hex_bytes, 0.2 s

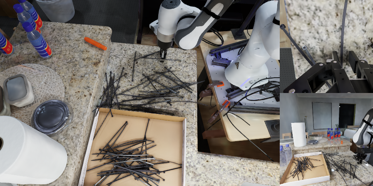R 113 828 633, 0 100 -1, -12 -1 -99, 24. Camera 841, -1 89 45, 100 1 0

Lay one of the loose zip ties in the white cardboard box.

7FD80082A800800800BA7
